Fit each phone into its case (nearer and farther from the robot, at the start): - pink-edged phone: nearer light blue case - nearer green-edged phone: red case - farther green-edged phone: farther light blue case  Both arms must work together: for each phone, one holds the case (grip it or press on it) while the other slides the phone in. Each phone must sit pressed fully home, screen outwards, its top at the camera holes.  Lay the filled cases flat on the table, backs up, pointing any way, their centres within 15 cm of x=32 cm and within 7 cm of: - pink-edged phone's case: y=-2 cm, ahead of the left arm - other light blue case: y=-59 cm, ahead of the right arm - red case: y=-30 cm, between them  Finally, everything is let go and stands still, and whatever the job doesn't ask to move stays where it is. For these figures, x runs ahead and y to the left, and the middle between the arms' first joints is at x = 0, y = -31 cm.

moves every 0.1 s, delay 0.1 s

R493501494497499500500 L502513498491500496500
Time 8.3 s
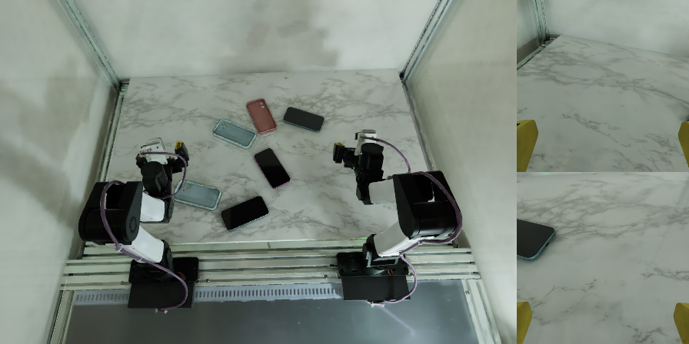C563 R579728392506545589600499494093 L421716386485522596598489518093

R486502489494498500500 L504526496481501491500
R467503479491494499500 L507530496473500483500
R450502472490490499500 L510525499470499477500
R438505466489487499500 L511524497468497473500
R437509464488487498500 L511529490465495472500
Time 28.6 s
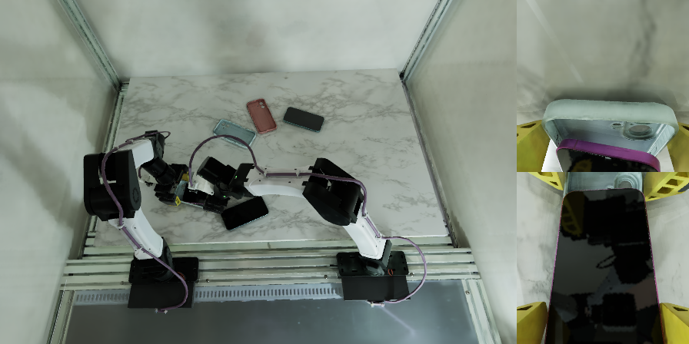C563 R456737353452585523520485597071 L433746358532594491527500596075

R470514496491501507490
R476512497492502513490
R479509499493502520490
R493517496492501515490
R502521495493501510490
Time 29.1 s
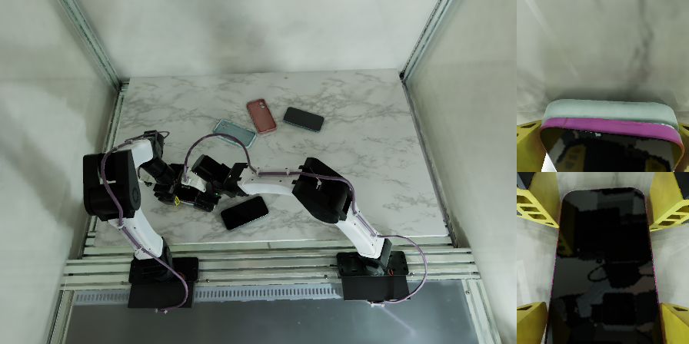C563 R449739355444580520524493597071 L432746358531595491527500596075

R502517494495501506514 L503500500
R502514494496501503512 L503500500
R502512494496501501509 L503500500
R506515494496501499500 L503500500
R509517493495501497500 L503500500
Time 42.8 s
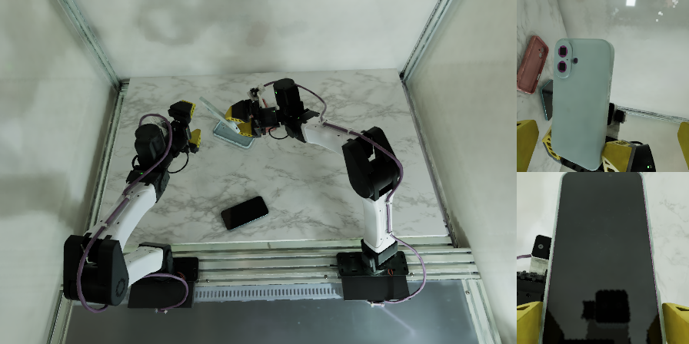C563 R475694392402520501520597513075 L456683390545516588502402517092

R515473517488501517490 L529497510515499498500
R510481506496499511490 L511492503511498498500
R507483499502497507490 L503493500508498499500
R505483495505497505490 L501495497506498499500
R506485495506497504490 L501498496504499500500
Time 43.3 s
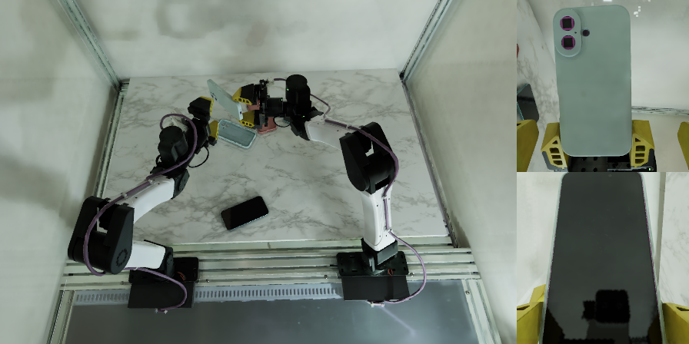C563 R478690399400507504506600493075 L465683395545504589500400505092

R506486496507498504490 L502501496
R506486496507498504490 L502503496
R505488497507498503490 L502503496
R504491498505499502490 L501502498
R503492498504500501490
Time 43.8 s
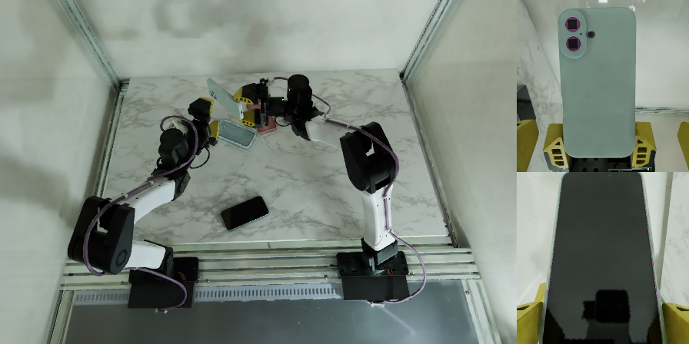C563 R478688399400504502504600496075 L466683394544502590499400502092

R502494498
R501495498
R501493499
R501492499
R500492499
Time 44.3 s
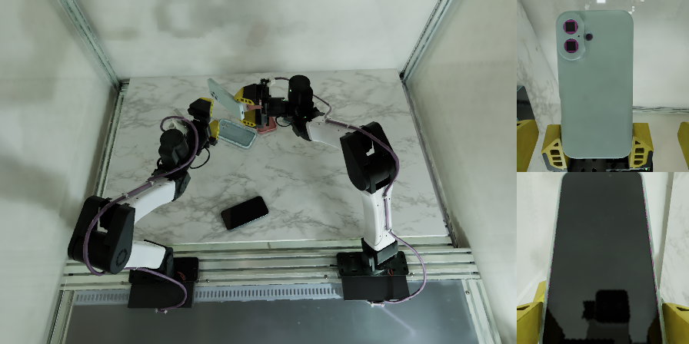C563 R479688398400504502504600497075 L466682394544501590500400501092

R501492499
R500493499
R500495500
hold
R499502501
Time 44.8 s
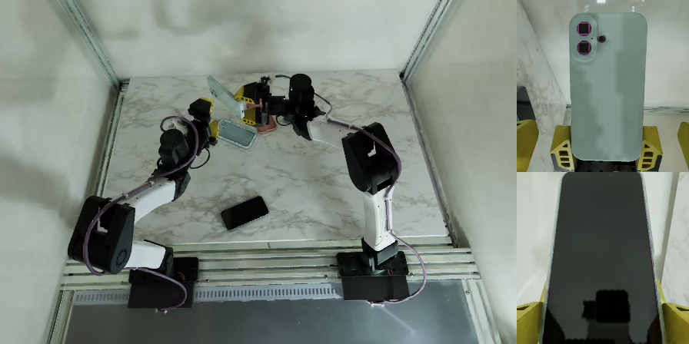C563 R479686398400503502503600500075 L466682394544501590500400501092

R499502501
R500502501
R499502501
R499502501
R500502501
R500502501
R500502500
R499502500
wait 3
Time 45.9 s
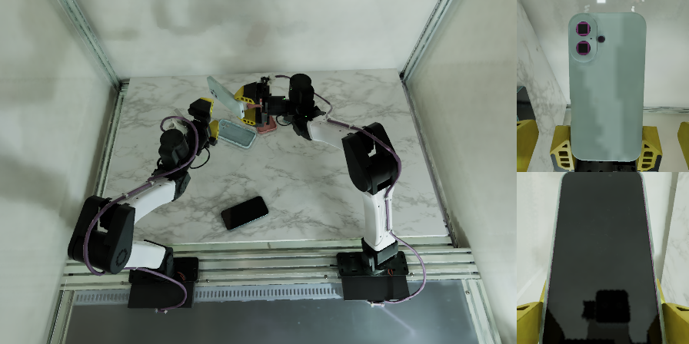C563 R479686398400503502503600499075 L466682394544501590500400501092

hold
L508499506501505500500
L515496513503509499500
L515496523503508499500
L514485530505507498500
L507474522508504497500
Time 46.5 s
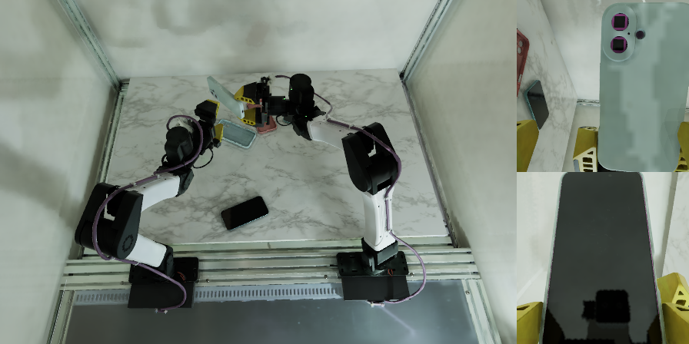C563 R479686398400503502503600499075 L469690398548508587502400508092

L503472513509503497500
L502474504508503497500
L502476504507502498500
L502477504507502498500
L501477504507502498500
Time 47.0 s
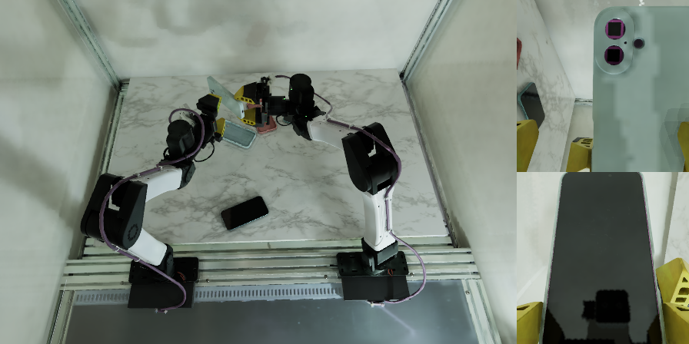C563 R479686398400503502503600499075 L470689402550506586502400506092

L503480509506501498500
L504487514504500499500
L507494517
L509500517
L507502511
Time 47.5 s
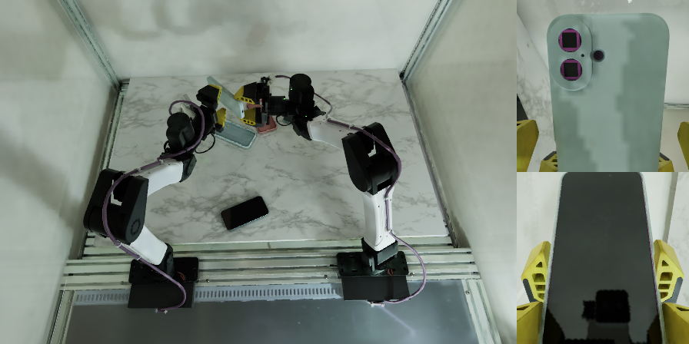C563 R479686398400503502503600499075 L471683406551500586500400500092

L504501505
L501501501
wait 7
L502502500
L501502500
L500502500
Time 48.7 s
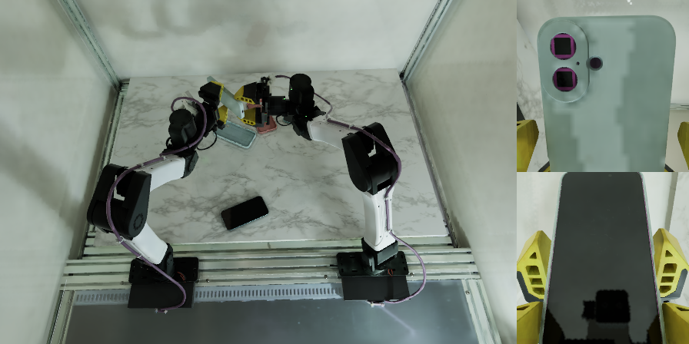C563 R479686398400503502503600499075 L472683408551500586500400500092

L499502501
L499503501
L499502501
L499503501
L499502501
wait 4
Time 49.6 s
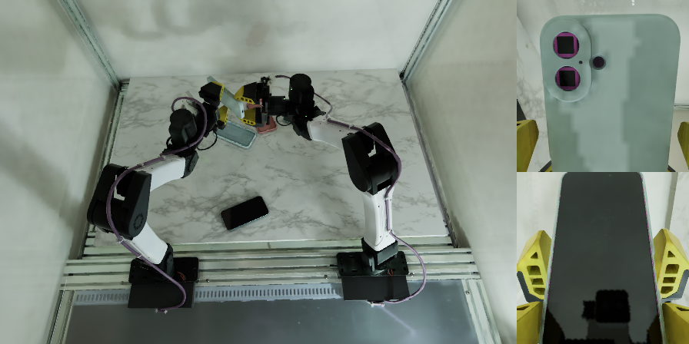C563 R479686398400503502503600499075 L472683408551501586500400501092

L500500500500500500468
L500500500500501500468
L500500500500500500482
L500500500500500500486
L500500500500501500486
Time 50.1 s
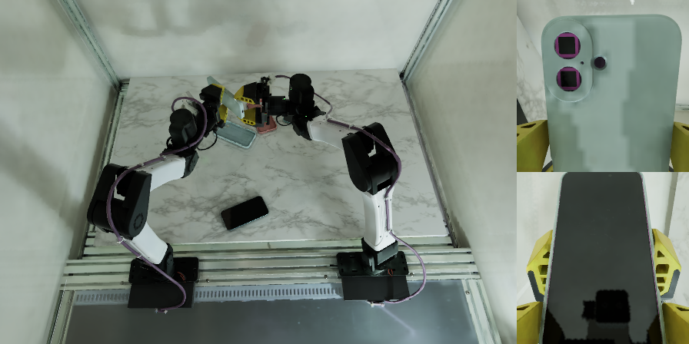C563 R479686398400503502503600499075 L472683408551501586500400501075

L500500500500501500486
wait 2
R500500501499500500519
R500500501499500500519
R500501500499500500515
R500504499 L500495499
R500504499 L500495499
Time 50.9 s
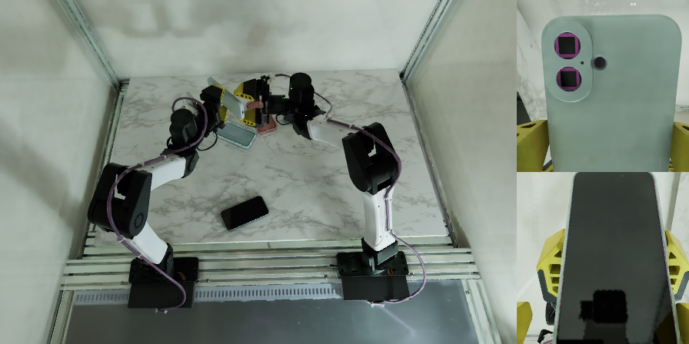C563 R479685398400503502503600500092 L472685409551502586501400502075

R501504500 L501495499
R508503497500498500500 L498487495501501500490
R515502495501497500500 L496480492499502501490
R527509499506501498500 L484496480490502509490
R538516505511505496500 L472513469483502517490
R531527509520509490500 L461527460477501525490
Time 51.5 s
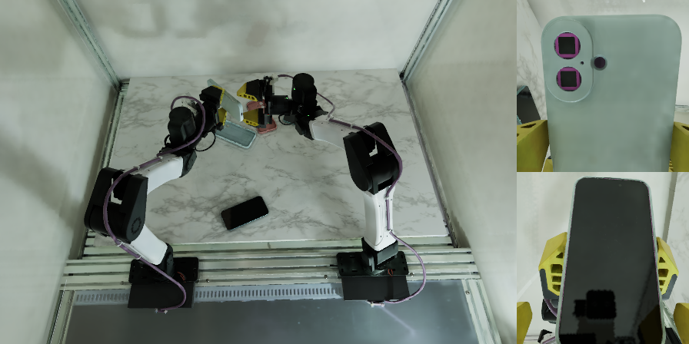C563 R483687400400504504504600500093 L470685407551511585505401510075

R516532510528511485500 L458543454473501530490
R501540507531509479500 L459553453470501533490
R494550505530508475500 L460554454469501534490
R492556503529505470500 L459546457471500534490
R492559504529503467500 L456538460474499535490
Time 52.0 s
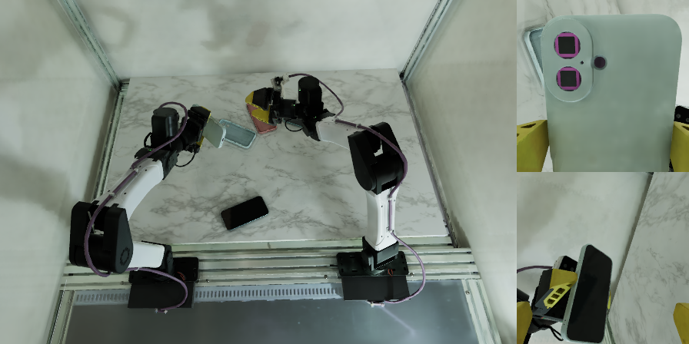C563 R488698406403516520521593531093 L456701392541555573538417541075

R494560506529500463500 L453535461475498536490
R494562507529497461500 L451536462475497536490
R495568506527492458500 L450539464474496536490
R497576504524489455500 L450544464472496537490
R499577501522485452500 L452548467473496536490
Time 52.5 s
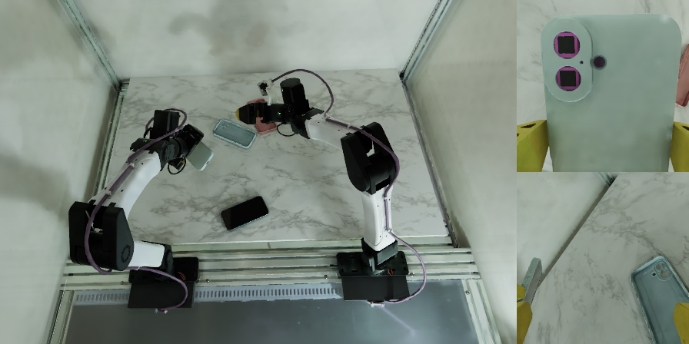C563 R484710412414540533551559562093 L442714381512585551564454562075

R501576498521481451500 L455547469475496535490
R500570497518478453500 L467548479481497527490
R500566496515476455500 L478549486487499520490
R498553495510481466500 L484545486491499513490
R497543494505486476500 L487541484493499510490
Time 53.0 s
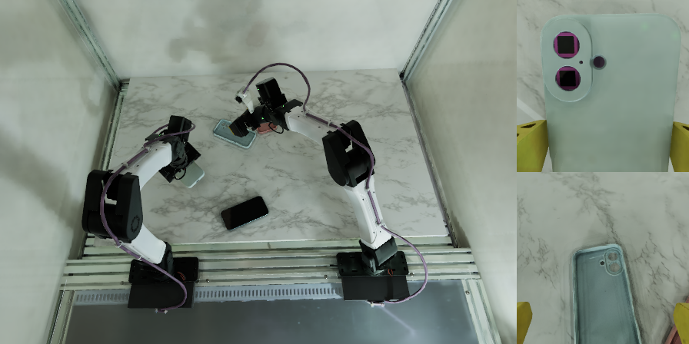C563 R479725418433565536554509584093 L432733375485595527571491570075

R501533490499491484500 L489528484495499508490
R503527489497494490500 L491517486496499507490
R505525487495496492500 L491509488497499506490
R505525487494496493500 L491507488497499506490
R504524486494497494500 L491507486496499506490
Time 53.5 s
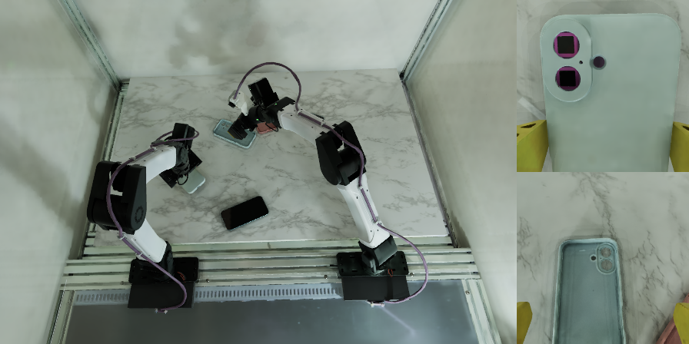C563 R478728420439570536548497587093 L431740374483595525571494570075

R504524487494497494500 L491508485495499506490
R503521488495497495500 L491508484495499506490
R502518490495498496500 L492507486495499506490
R501512493497498498500 L494505489496500504490
R500505496 L496502493497500503490
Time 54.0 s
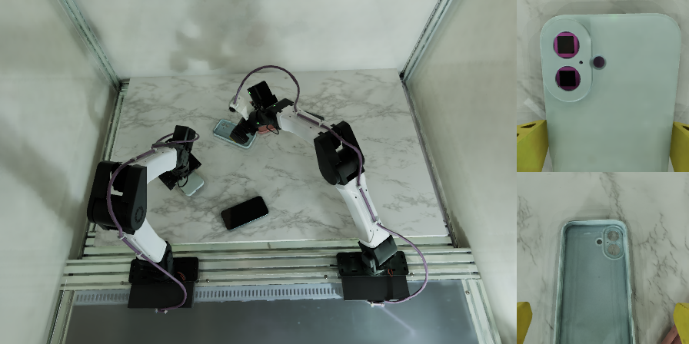C563 R479733417442575532546498589093 L430742372480595524571498571075

L497502494
L499501495
L500501496
L500501497
hold
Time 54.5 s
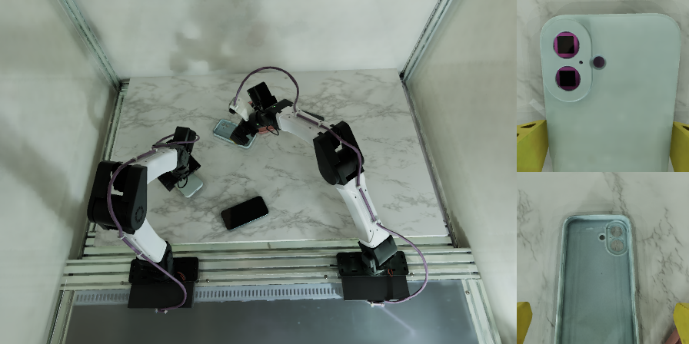C563 R479734417442575531546498589093 L429742371478595522571500571075

hold
R499498500
R499497500
R499497501
R499496501
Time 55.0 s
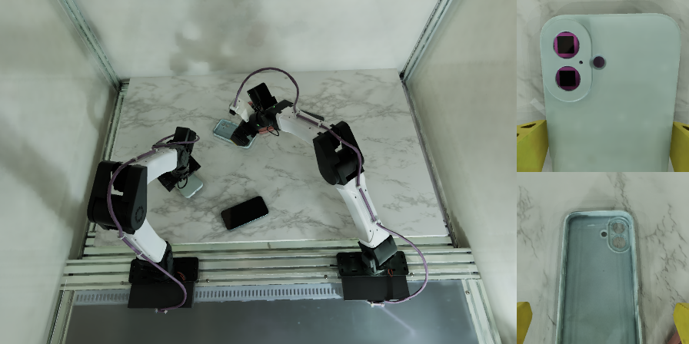C563 R479735416442576530545499589093 L429742371478595522571500571075

R499495502
R499496502
R499496502
R499496502
R499496502
R499496502
R499497502
R500497501
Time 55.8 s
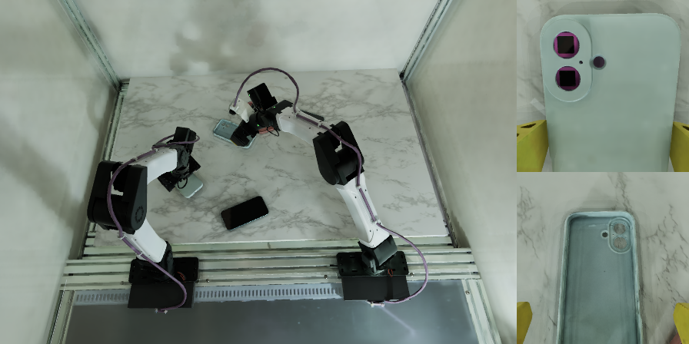C563 R479735416442576530545499589093 L429742371478595522571500571075

R500497501
R494504502499501499500 L501501503502500499490
R489510504498501498500 L502504505
R480514507499500499500 L501509504
R476521507499500498500 L502513505
R486526501496501496500 L501514504
R496524498495502496500 L501511502501500499490
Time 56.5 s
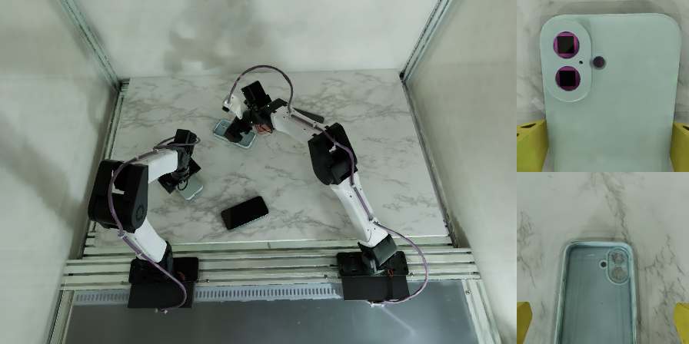C563 R472734419439572532543496590093 L429745370477595521571501571075

R504518497495503495500 L501507503501500499516
R506513500496503496500 L501506503501499499516
R506513500496503496500 L501506503501499499513
R506513500496503496500 L501506502
R505512500497503496500 L501506501
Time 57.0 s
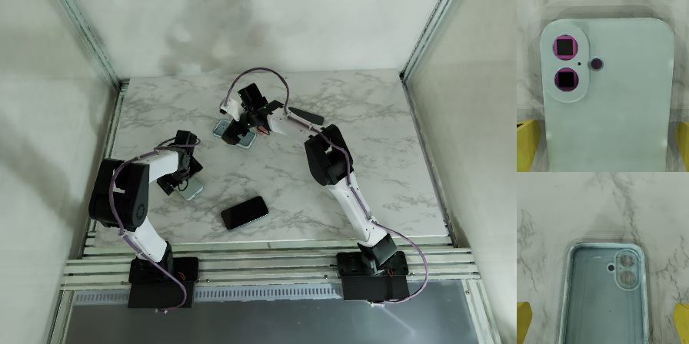C563 R470736419439573531543497590093 L429745370477595522571501570089

R505511500497502497500 L501506501
R503508500498501498500 L499498492495499500500
R501502500 L497491483491499501500
R499502503502500501500 L498471486493499501500
R497505506504500503500 L499452490495500500500
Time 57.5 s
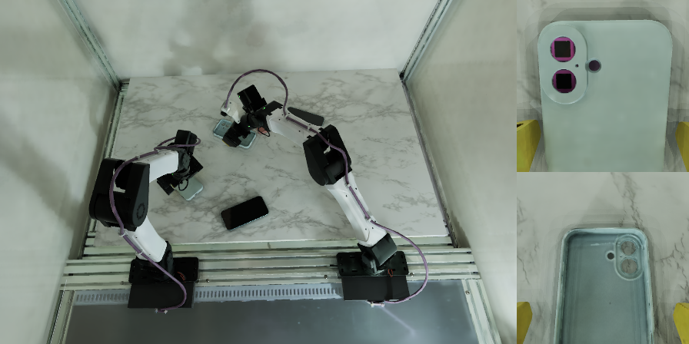C563 R472740418442576529544499590093 L429745370477595521571502570089

R498513504502500502500 L501449502501499499500
R500522501501500501500 L503452511507499498500
R501522499 L502470506505499498500
R501517499 L501482500
R499508501 L501484500
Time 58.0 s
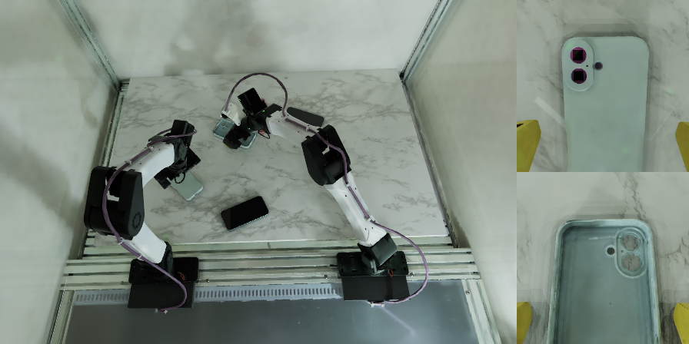C563 R472744418443577529545499590093 L429735371477595521571502570089

R498503503 L501484502
R498502502 L502484503503499499500
R499503502 L502485504503499499500
R499502502 L502489504
L501496501
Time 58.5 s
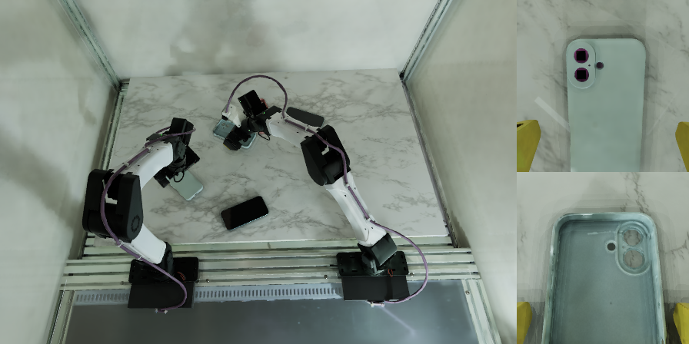C563 R472746418443576530545499589093 L429731371477595522571501570089

R498498501
R499499500
hold
hold
hold
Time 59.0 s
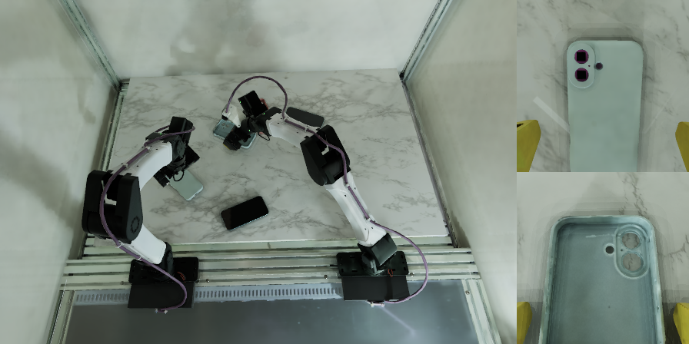C563 R472745419442575531545498589093 L429730371477595522570500571089

R500499499499500500474
R500499499499500500474
R500499499499500500486
R500499499499500500493
R500499499499500500493
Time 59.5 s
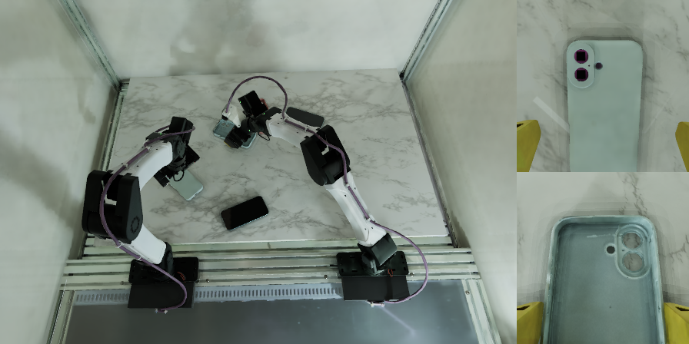C563 R472745419442575531545498589075 L429730371477595522570500571089

R500499499499500500493
R503490496498500498490 L503498506502508501500
R505481493496500497490 L507495511504515503500
R503463491499494499490 L515493516507527505500
R501447489503488502490 L522491521511537506500
R513450471506474504490 L526492522513544506500
R526452454507462506490 L528493522514547506500
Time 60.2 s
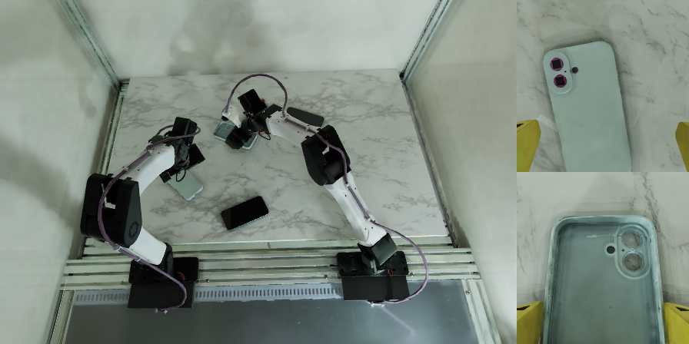C563 R473744415443578525540501592075 L434729374481593532585500553089

R546462439506455505490 L531493523515548505500
R556472434505452505490 L533492523517549503500
R555483437504455504490 L535490523518550501500
R550489439503458504490 L536488522519550500500
R533497456503470504490 L536487521519550498500
